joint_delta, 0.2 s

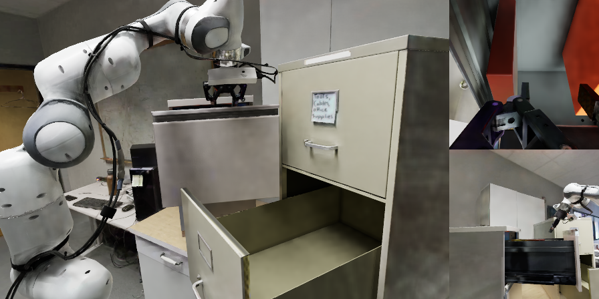R joints 8 -6 -31 -74 27 86 -55, 531 -107 644, 42 37 -83, -63 78 2, 55. Camera -173 -577 675, 81 55 -21, 55 -83 -6

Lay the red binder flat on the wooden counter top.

R500573482559592548492501
